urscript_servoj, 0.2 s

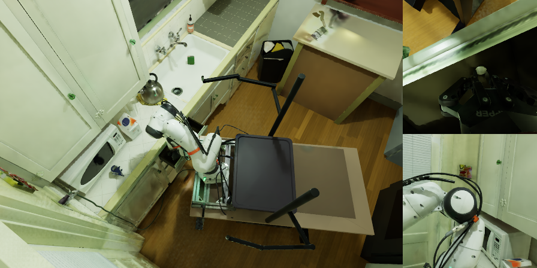R joints -18 56 -20 -144 -44 204 62, 266 -183 -179, -3 0 -100, 78 62 -2, 27. Camera -25 549 1644, 5 -46 -89, -99 -11 0
servoj([-0.3134, 0.9720, -0.3546, -2.5126, -0.7618, 3.5624, 1.0862])
rq_move(176)

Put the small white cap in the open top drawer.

servoj([-0.2936, 1.0014, -0.3721, -2.5037, -0.7401, 3.6137, 1.0624])
rq_move(254)
